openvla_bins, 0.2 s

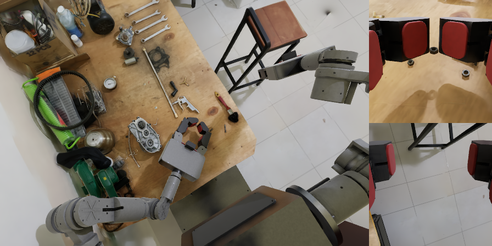R 392 -233 888, 13 -20 97, 94 -30 -19, 106. L 68 -9 1018, 34 -72 61, 83 53 16, 2. Camera 1056, 1 -18 -98

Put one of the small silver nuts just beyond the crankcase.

128 128 128 128 128 128 255 113 115 127 115 112 132 0
